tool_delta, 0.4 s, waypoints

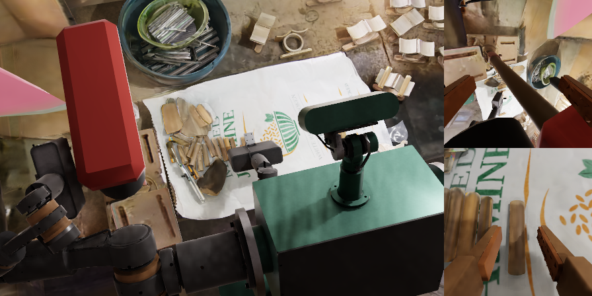R 78 1488 563, -13 81 57, 97 0 22, 29. L -308 1028 342, -6 88 48, -25 -48 84, 72. Camera 1524, 0 94 35, 100 0 0

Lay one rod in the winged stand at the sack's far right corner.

R490501515500500500498 L500500500
